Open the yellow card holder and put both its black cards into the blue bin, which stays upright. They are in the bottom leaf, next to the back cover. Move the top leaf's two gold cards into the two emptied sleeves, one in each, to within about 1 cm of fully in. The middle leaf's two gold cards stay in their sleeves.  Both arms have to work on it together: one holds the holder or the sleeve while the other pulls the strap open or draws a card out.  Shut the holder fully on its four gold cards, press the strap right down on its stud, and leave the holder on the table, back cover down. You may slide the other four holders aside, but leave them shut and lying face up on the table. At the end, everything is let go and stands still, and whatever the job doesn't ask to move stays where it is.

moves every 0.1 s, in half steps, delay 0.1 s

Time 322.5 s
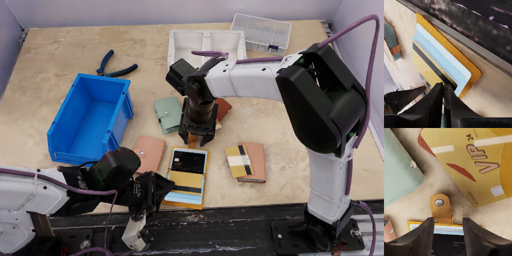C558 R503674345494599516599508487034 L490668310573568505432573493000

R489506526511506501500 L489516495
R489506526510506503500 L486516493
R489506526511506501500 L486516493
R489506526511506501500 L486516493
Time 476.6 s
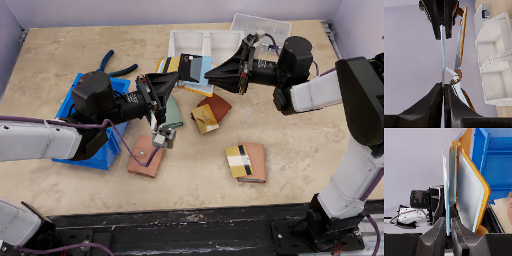C558 R509624362402501522501600500006 L493622359590507543491600501000

R501504494 L499514497494504499500
R500504496 L499512497494504499500
R500502496 L499512497494502499500
R497502496 L499510497
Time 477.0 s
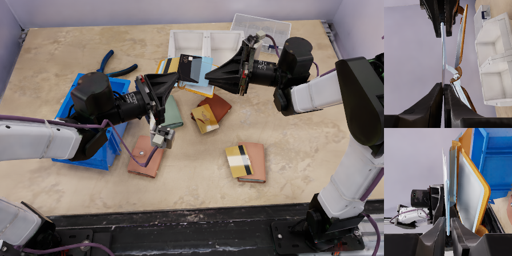C558 R509625362402501522501600499006 L493622359590507542492600500000

R497502496 L499508497
L501508498
L501508498
L501508498
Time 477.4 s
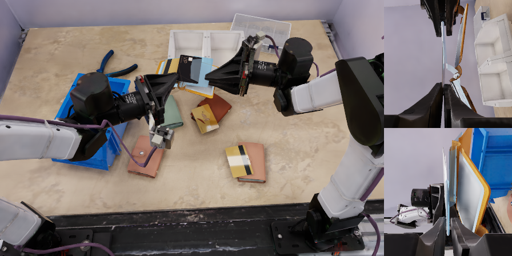C558 R509625361402501521501600499006 L492622359590507542493600499000

L501508498
L501508498
L501508498
L501508498
L500508500
L500508500
L500506500
L500506500
L501506498
L500506500
L500506500
L500506500
L501506498
L501506498
L501506498
L496506500
L488506501
L480506503
L471504503
L469502504
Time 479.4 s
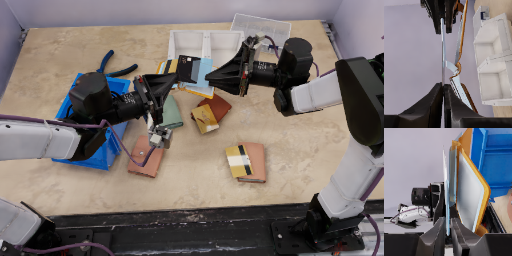C558 R509625361402502521501600498006 L491623359591507542493600498000

L470500502
R502496501 L470498501
R502494501 L474496498
R500494500 L477494497
